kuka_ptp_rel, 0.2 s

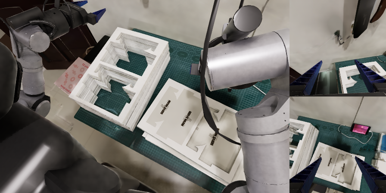R joints -37 -71 -3 -115 -76 94 -70, 435 -314 299, 51 16 -84, 28 -96 -2, 103. L joints -23 12 12 -128 17 69 91, 541 225 312, 95 -14 -27, -15 -99 0, 103. Camera 105 -329 798, 31 33 -89, 47 -87 -16

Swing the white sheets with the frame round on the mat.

L: PTP_REL {A1 -0.26, A2 -0.08, A3 -0.12, A4 0.01, A5 0.41, A6 0.21, A7 -0.17}
